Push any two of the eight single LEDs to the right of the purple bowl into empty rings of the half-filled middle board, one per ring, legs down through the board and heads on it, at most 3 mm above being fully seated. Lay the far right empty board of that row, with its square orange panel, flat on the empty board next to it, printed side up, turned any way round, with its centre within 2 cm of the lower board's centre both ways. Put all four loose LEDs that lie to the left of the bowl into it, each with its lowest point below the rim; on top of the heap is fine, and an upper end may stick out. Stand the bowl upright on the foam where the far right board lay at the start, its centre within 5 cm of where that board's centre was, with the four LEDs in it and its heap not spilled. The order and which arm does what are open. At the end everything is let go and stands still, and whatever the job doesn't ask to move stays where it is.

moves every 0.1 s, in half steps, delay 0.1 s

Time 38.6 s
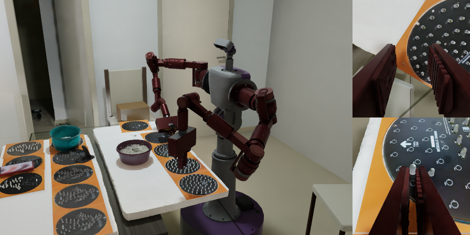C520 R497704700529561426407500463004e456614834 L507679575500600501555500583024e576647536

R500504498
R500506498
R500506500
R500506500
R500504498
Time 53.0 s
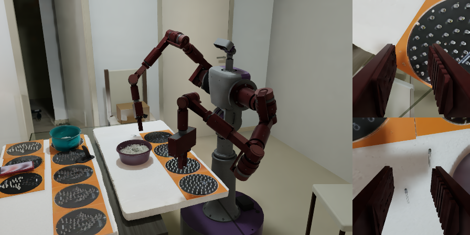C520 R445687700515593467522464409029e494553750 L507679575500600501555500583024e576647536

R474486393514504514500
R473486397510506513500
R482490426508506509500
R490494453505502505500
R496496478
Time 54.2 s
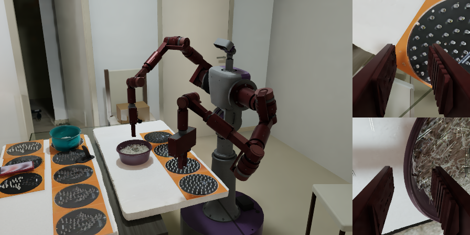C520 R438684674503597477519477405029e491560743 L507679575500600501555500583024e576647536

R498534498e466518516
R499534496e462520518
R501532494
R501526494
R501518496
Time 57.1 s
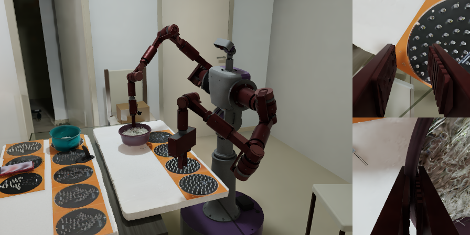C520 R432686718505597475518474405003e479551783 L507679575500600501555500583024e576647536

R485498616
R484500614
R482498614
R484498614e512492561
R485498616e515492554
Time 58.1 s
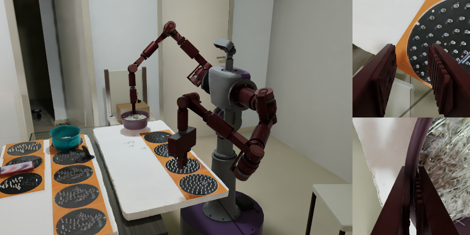C520 R424686780505597475518474405003e483549819 L507679575500600501555500583024e576647536

R491518568e497510521
R493528544
R497532521
R499532506502498502498
R500524500
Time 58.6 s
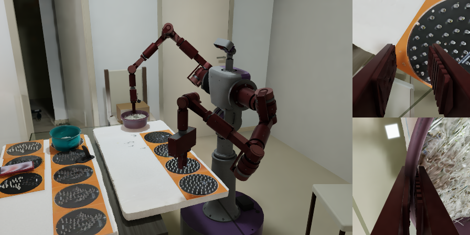C520 R422691794504597475517474405003e482552826 L507679575500600501555500583024e576647536

R500516500504500501498
R500510500e492498477
R500506500
hold
hold
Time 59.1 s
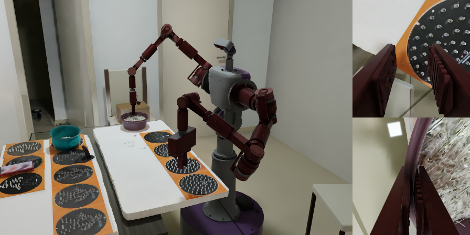C520 R421694793503597476519476405003e480553822 L507679575500600501555500583024e576647536

hold
hold
R498500500500500500524
R498500500500500500524
R500500500500500500509
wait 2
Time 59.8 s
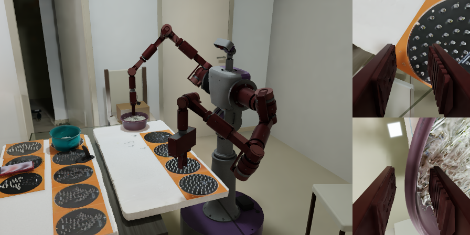C520 R421694793503597477518476405026e481552822 L507679575500600501555500583024e576647536

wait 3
R500494500
R498488502
R499472506
R498456511
R496438515
R495428517
R496438513e531474493
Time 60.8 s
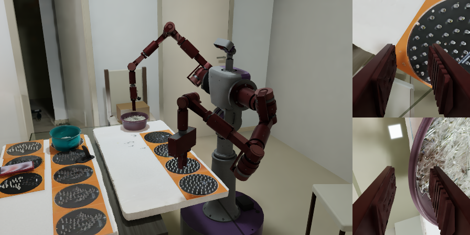C520 R422686795504597477518476405026e485549824 L507679575500600501555500583024e576647536

R498450511e525478490
R499476506
R498492502
hold
hold
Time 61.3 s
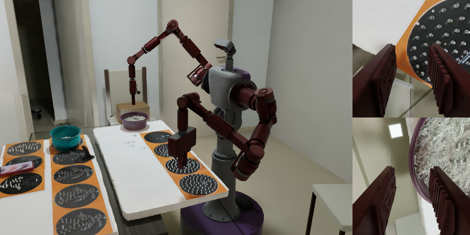C520 R422676798504597477518477404026e490545823 L507679575500600501555500583024e576647536

hold
hold
hold
hold
hold
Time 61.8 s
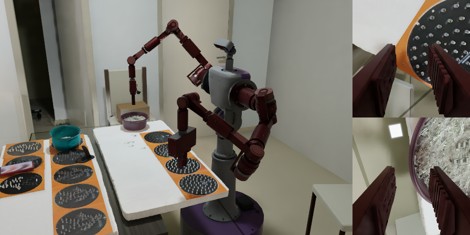C520 R422676798504597477518477404026e490545823 L507679575500600501555500583024e576647536

hold
hold
hold
hold
hold
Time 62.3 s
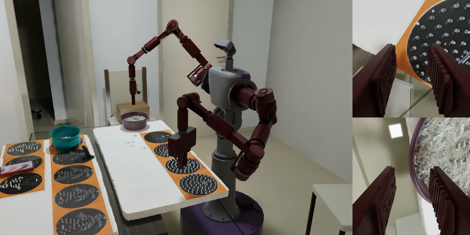C520 R422676798504597477518477404026e490545823 L507679575500600501555500583024e576647536

done
